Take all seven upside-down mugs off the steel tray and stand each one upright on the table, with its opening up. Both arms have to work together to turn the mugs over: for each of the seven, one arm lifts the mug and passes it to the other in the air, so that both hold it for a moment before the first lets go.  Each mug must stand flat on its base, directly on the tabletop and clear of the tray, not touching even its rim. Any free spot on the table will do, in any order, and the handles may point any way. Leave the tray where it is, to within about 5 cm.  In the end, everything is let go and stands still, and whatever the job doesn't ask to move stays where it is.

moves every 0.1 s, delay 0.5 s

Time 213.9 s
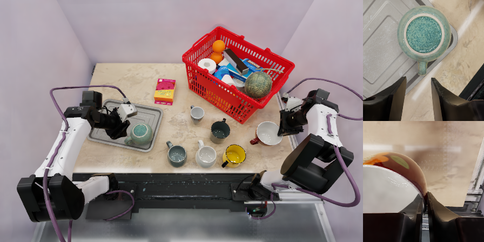C561 R613684333493596527600507499007 L442679334546584530552502415036

R486511483491499509494 L505508498498502499500
R485510483491498509494 L505507498498502498500
R485510483491498509494 L505507498498502498500
R485510483491498509494 L505507498498501498500
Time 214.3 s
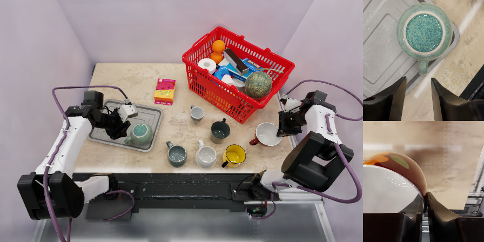C561 R613687333493596526600507499007 L442680334545585528550502413036

R485509483492498509494 L505505499
R487506485493498508494 L504502500
R489502489495498506494 L503499501
R492499493497499504494 L503499501
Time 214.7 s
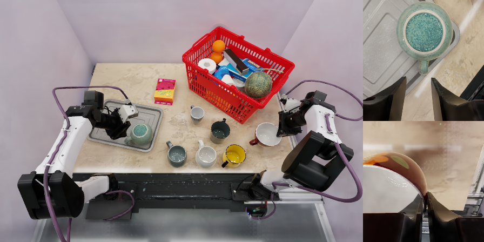C561 R613687334493596526600507499007 L442681334545585528549502413036

R494499497 L502499500
R497499499 L502499500
L502499499
hold
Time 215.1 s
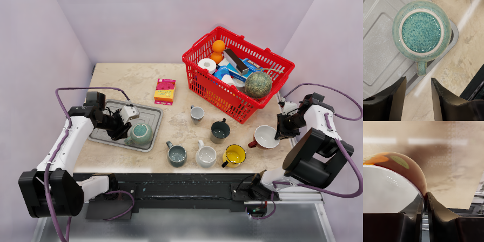C561 R612690331489597520599512498007 L442682334545586526548501413036

hold
hold
hold
hold
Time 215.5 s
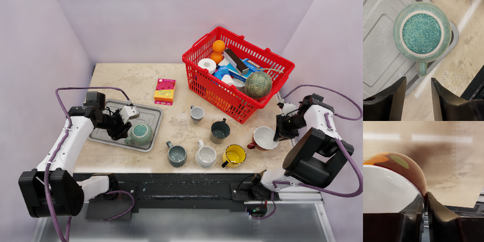C561 R610690329486597518599515498007 L443682334546585526548501412036

hold
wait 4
R501507500502500499494 L500506500
R502515498 L500513500
R501520498 L500521499500501500500
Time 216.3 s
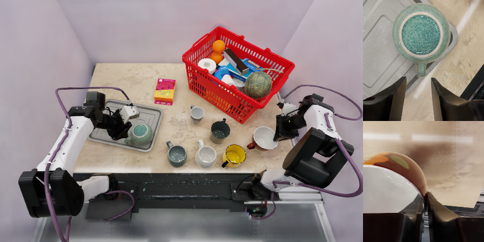C561 R610690329486597518599515498007 L443682334546585526549500413036

R501521499502500499494 L501525501
R503516502503500498494 L501526504
R504513503503500498494 L501526507503502500500
R504508503503500499494 L501526508503502500500
R503505503 L501524508504502500500
R503504501 L500517508504501500500
R501504500 L500514508504501501500
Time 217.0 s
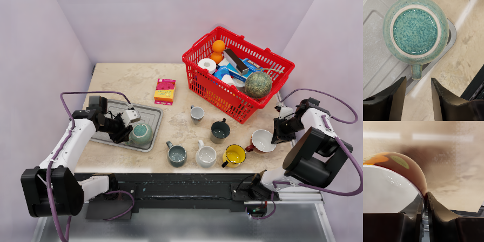C561 R609695328485597518599515499007 L443688332546585524549498413036

R501504499 L500512509504501501500
R500504499 L500514507504501501500
R500503499 L500513505503502501500
R500503500 L500510505503502501500
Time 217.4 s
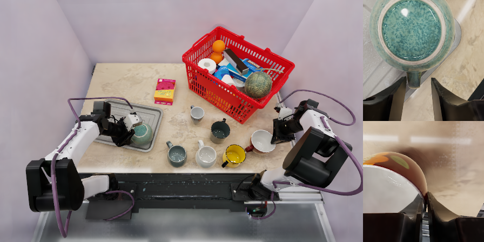C561 R610697329487597520599514499007 L443697331547586522549496413036

R500502499 L500509506503502501500
R500502500 L500510505503501501500
R500502500 L500511504
R501502500 L500508504
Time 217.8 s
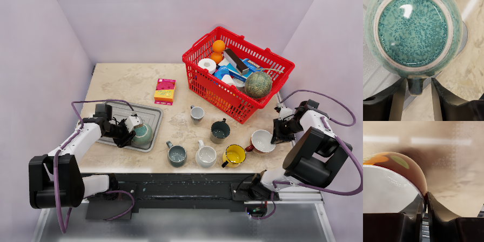C561 R610697329486597521599514499007 L443701332547585524549498413036

R500502500 L500505504
R500502500 L500502504
R500502500 L500502503
R501502500 L500502502
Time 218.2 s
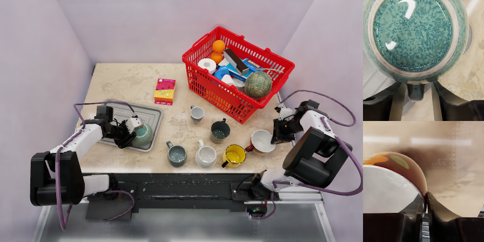C561 R610697329486597521599514499007 L443704332547585524549498413036

R501502500 L500502502
R500502500 L500502501
R500502500
R500502500
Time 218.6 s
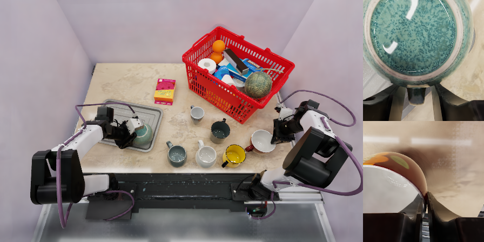C561 R610697329486597521599514499007 L443705333547585525549499413036

R501502500
R501502500
R500502500499500499524 L499500500500500500464
R500502500499500499524 L499500500500500500464
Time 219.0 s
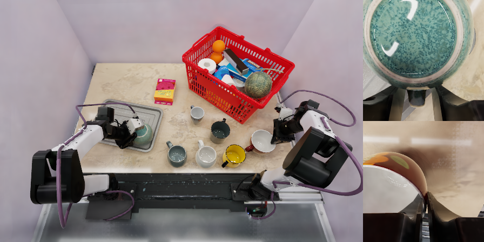C561 R610697329486597521599514499007 L444705333547585525548500412036

R501502500499500499521 L499500500500501500478
R502499500 L499500501500500500481
R502499500 L499500501500500500481
R502499500 L499500501500500500481
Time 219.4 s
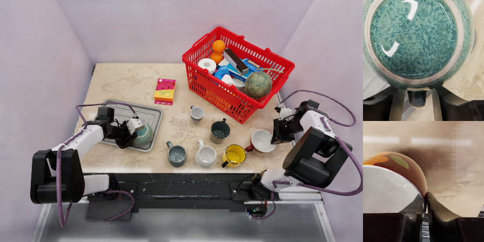C561 R610697329486597521599514499008 L444706333547585526548500412029

R502499500
R502499500
R502499500
R503490498 L499491501
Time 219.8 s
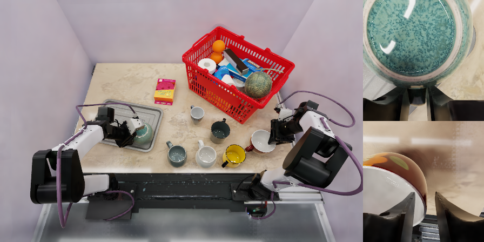C561 R610698328486597521599514499030 L444706333547585525548500412020

R504481497 L499483501
R502465494504500499500 L502468501499495497490
R499453492508499499500 L506455502498489493490
R485451491515498499500 L513445506498484488490
R471454494520496501500 L521441509499480484490
R457465497521495505500 L528443510499481481490
R449477497519495509500 L534446509498483478490
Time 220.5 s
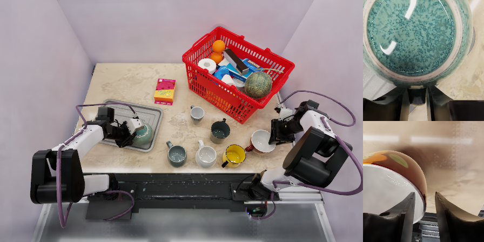C561 R610697328486597520599514499030 L444705332547585524548498412020

R453488498513495510500 L533452509499487478490
R453490500512496512500 L534451510500488477490
R453488502513497512500 L535450511502489476490
R454489503512498512500 L535449512503491477490
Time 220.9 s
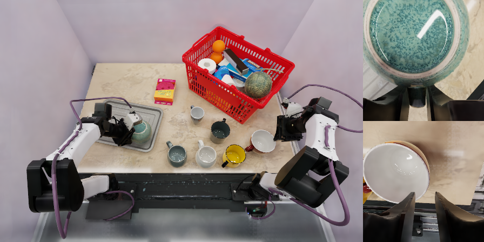C561 R609682327492593535600509501030 L445697331547585525559491420020

R453486506514498512500 L537446514504491475490
R453485509514498513500 L538445517504492474490
R457487509513498513500 L536446518506493475490
R456485511513498514500 L536444519507493474490
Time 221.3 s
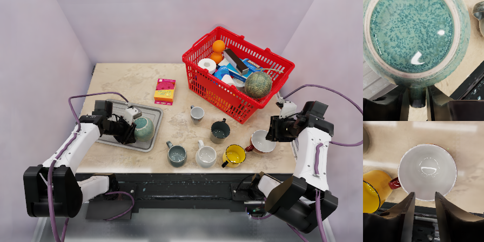C561 R596677326485587548599512508030 L451691330552581525569477432020

R456484513514498515500 L537442520507494474490
R458484513513498514500 L535443520508495474490
R457484514513498516500 L535444518507495474490
R457481516513499516500 L534443518507495473490
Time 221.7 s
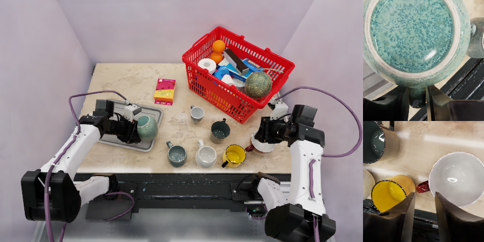C561 R583673326476579557597519515030 L457686329560576525573462443020

R461482516512499515500 L531446516507496474490
R461480517512499516500 L531447514506497473490
R462479520513500516500 L530449511504497473490
R466481519512500515500 L527452509505499475490
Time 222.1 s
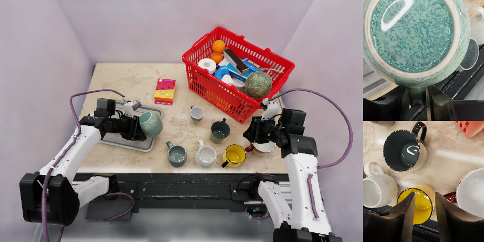C561 R570669328465569564594527522030 L464681330567568528572448454020

R464479520513500516500 L527449509505499474490
R463477522513500518500 L527447510505498473490
R469479520511500515500 L524449510507499476490
R467479521511499517500 L524447509506499475490
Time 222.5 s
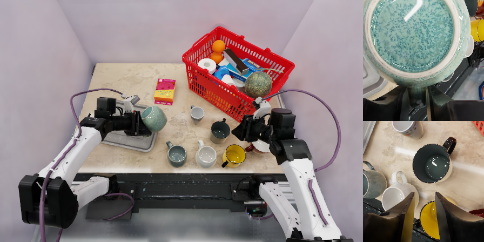C561 R557666330453558566588537530030 L470675332575559531567435464020

R465479523511498518500 L524445509505499473490
R461481522510496519500 L524444509503499471490
R460480522510495520500 L523443508501499471490
R463478522510496521500 L522443509500499471490
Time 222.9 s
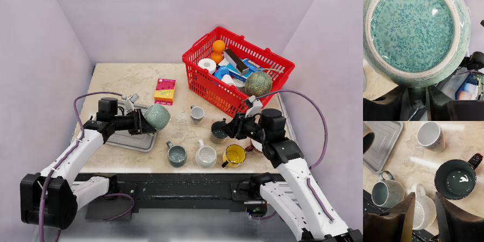C561 R546663332443547568581546536030 L475672333581549533558422477020

R464476520511495521500 L520444509499499472490
R465476518511495520500 L518449507498500473490
R467475516511494518500 L515452505499501476490
R471477513510495516500 L512453504502502479490
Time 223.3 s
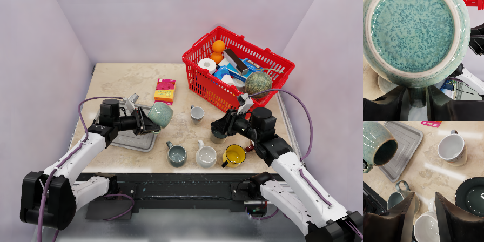C561 R536662337435536567572555541030 L480669334586538535544411491020

R476478510510496513500 L510454503506502482490
R480478507509497511500 L509456502509503485490
R484481506508497508500 L508459501511503488490
R487483505507498507500 L507462501511503490490
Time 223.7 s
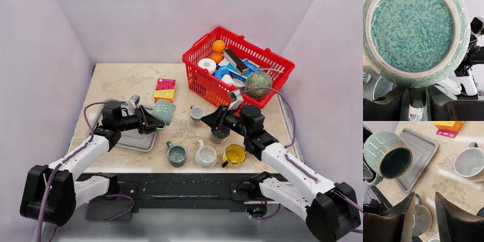C561 R526663343428526565563564544030 L485665336590527535525404509020

R489483506507499506500 L506464501512503491490
R488482506507499506500 L506466501512502491490
R488482507507499506500 L506467501512502492490
R490481507507500506500 L505468500513502492490
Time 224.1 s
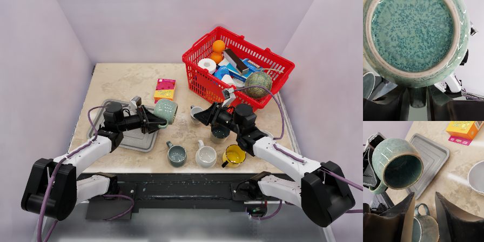C561 R519662346424519563556568547030 L488662336592520535513403520020

R493478507507500506500 L503467502514502493490
R495475506508501506500 L502468503515501494490
R496475506508501506500 L502468503516501494490
R496476506508501505500 L501468503516501494490
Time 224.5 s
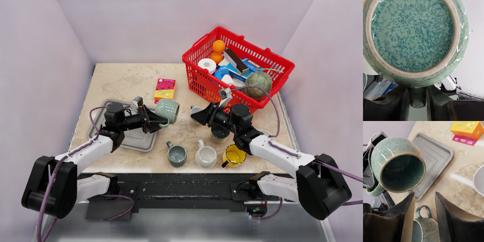C561 R516663347423517561554569548030 L489660336592518534510403524020

R496477506507500505500 L501469502516501495490
R497480505506500504500 L501472502515501495490
R498486503505500503500 L501476501513501496490
R499494501 L501478502511501497490
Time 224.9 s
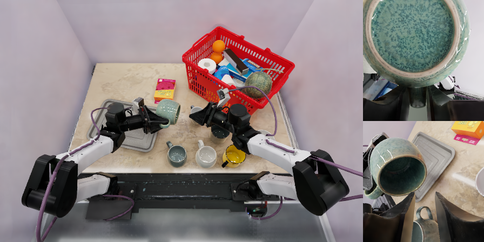C561 R515664347422517561553570548030 L490660336593517533508404526020

L500482502509500498490
R500502499 L500487502506500499490
R500503499 L500493502504499499490
R501504499 L500500502
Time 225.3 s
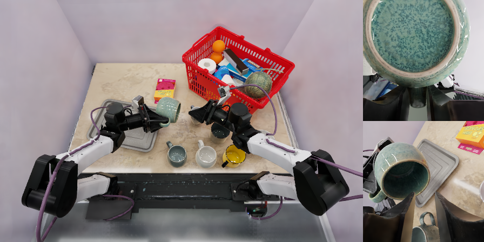C561 R514659349422511562551569552030 L490657336593513533506402521020

R501503499 L500504502
R501503499 L500505502
R501503499 L500505502
R501504499 L500505502
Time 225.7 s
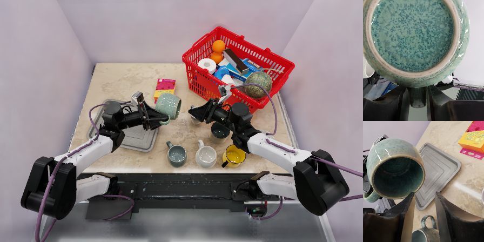C561 R514658349422508562550568554030 L490652336594507533503401512020

R501503499 L500505502
R501503499 L500505502
R501503499 L500505502
R501503499 L500505502
R501503499 L500505501
R501503499 L500505500
R501503499 L500504500
R501503499 L500504500
R501502499 L500504499
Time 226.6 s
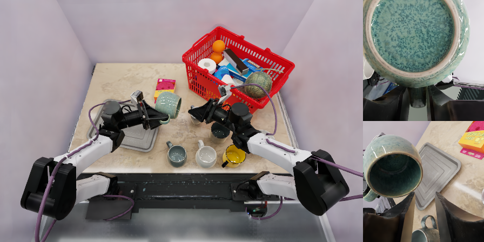C561 R514658349422508562550568554030 L490651336594506533503401511020

L500503499
L500503499
L500502499
R494500504500499501516 L500502499
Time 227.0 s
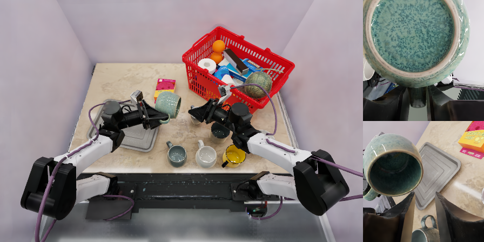C561 R514658349422509562550569553030 L490651337594506534503401511020

R489500507501498502516 L500502499
R480501513502496503511 L500502499
R472498518504494505500
R467491520506494506500
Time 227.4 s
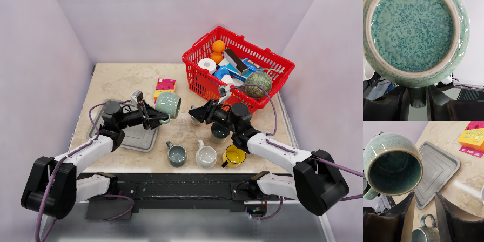C561 R514658349422510562550569553030 L490652337594507534503401511020

R468481519508496507500
R471477514508497507500
R480477511507498506500
R483481511506499505500
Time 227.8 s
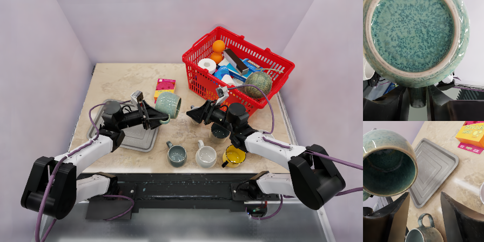C561 R512663350421513561551570551046 L490652337594507534503401512020

R486485512505500504500
R485487512505500503500
R485487511504500503500
R485487511504500503500
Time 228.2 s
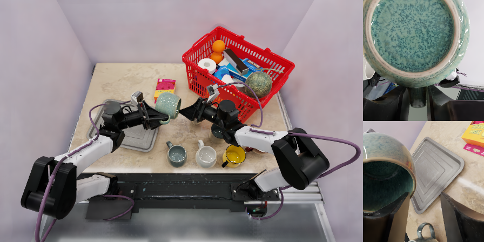C561 R504665354419511557547570553046 L490652337594507534503401512020

R485487511504500503500
R486488510504500503500
R489488509504500503500
R491487508504500503500
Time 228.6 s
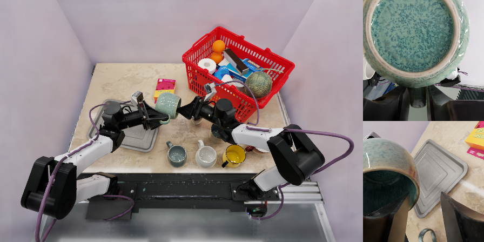C561 R502665355418510557546570554046 L490652337594507534503401512020

R492486507505500504500
R492486507505500504500
R493487506504500503500
R493487506504500503500
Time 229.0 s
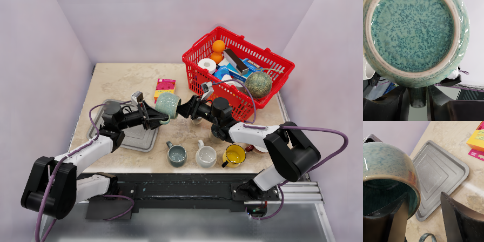C561 R499665357418510557546570554046 L490652337594507534503401512020

R494488505503500503500
R496492504502500502500
R498497501
hold
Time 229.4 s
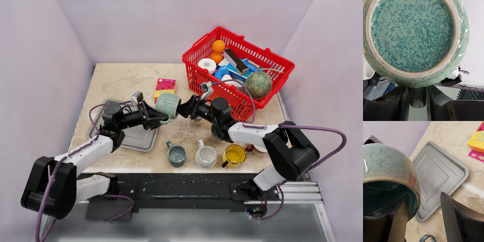C561 R499664357419509557546570555046 L490652337594507534503401512020

hold
hold
hold
R501500500500500500460
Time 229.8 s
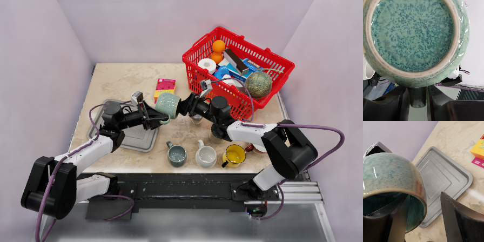C561 R497661358418505558544569557046 L490652337594507534503401512020

R501501500500500500460
R501501500500500500468
R501499501500500501491
R501499501500500501491
R501498500500500501491
hold
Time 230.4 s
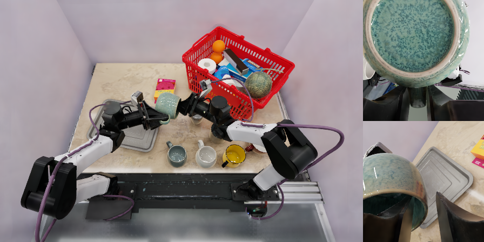C561 R497662358418505557544569557021 L490652337594507534503401512020

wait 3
L499500500500500500517
L499500500500500500517
L499500500500500500516
R500496500 L499504500496500501500
R500495500 L499505500496500501500
R500495500 L500505499496500501500
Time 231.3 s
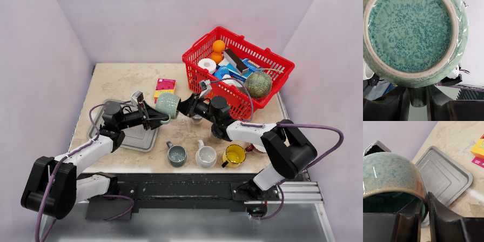C561 R497662358418506557545569557010 L490652337594507534503401512020

R500495500 L500505499496501501500
R509495498 L491504499496501501500
R517495496 L481503499496500501500
R519495496504499495491 L468500501497496501500
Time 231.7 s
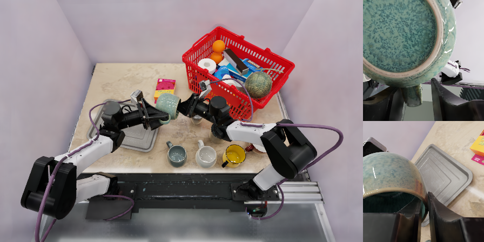C561 R497663358418507557545570556010 L490651337594505534502400508036

R518492496507497489491 L459497503499492500500
R511489495508495488491 L466496501501493500500
R505496495508492482492 L471500504499492500500
R501498498507491479492 L475506507496491500500
R499496502508490476492 L475509512494490499500
